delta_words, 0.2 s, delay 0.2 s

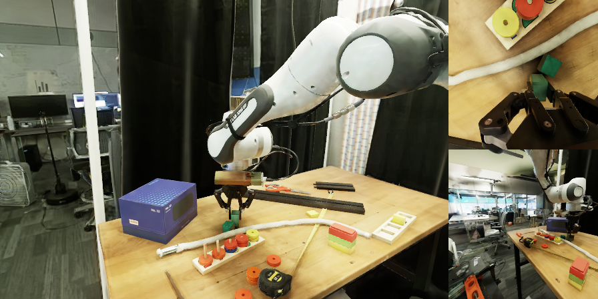R 26 415 771, -1 100 -1, -100 -1 5, 25. Camera 448, -1 24 97, 100 3 0

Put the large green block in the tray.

R right 7 up 40 near 1 cw 2 close 25
